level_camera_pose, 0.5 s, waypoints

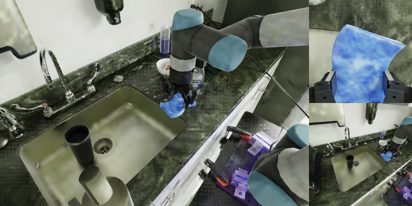R 81 457 480, 0 100 0, 80 0 -61, 51. Camera 576, 0 69 72, 100 1 0
R520614370500600500580500439051

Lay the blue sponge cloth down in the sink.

R486652381500600500584500445011
